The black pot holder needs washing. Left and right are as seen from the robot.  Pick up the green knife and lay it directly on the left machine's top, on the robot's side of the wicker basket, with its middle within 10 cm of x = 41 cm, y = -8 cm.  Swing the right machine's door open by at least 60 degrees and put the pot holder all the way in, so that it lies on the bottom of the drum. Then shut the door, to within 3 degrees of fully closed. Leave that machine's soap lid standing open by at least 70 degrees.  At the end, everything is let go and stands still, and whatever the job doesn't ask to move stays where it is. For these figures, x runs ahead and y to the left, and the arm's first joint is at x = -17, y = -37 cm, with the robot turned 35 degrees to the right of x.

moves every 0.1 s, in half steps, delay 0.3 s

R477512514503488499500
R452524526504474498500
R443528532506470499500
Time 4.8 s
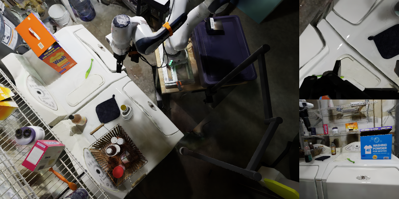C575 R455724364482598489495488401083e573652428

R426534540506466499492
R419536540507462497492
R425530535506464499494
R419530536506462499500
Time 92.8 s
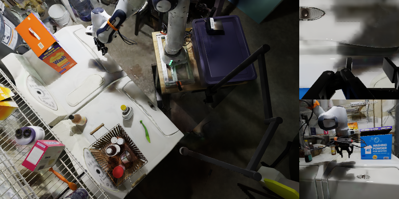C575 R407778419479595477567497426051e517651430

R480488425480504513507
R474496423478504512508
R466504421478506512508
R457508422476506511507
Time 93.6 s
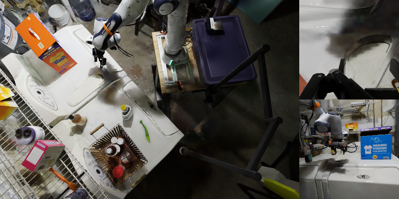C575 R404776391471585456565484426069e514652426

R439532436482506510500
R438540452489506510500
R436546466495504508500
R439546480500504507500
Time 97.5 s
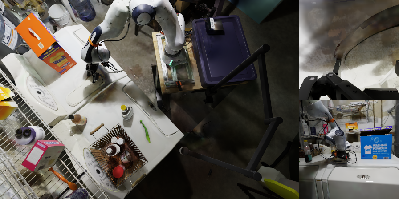C575 R384796370465575445563476427082e487671424

R502522501
R507522497
R509522494
R513522492
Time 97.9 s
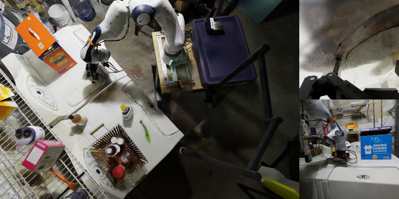C575 R384796370464575445564476427082e486671424

R516522486
R521522483
R523522479
R528522475
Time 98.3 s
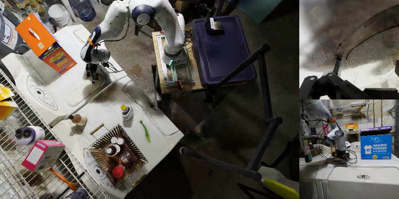C575 R384796370463575445563477426082e486671424

R531522475
R538522470
R545522465
R551522459497498493500
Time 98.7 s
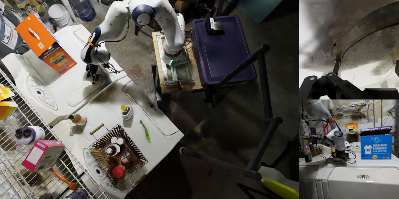C575 R384796368462575445563477426082e486671424

R558522452497496493500
R558522452497496491500
R558522452497494491500
R559516450495494490500
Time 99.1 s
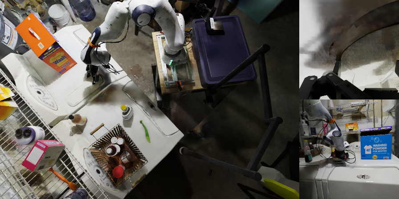C575 R384796368460575447562479424082e486671423

R560510448495494490500
R560504448495492490500
R560496448495492490500
R560486448495492490500
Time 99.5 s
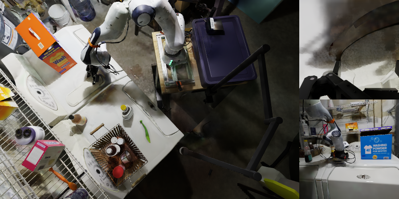C575 R384796368459575448562480424082e486671423

R561476447495492490500
R562464445495492490500
R563454443495492490500
R568444439493492488500
R572440437493492488500
R575438432493492488500
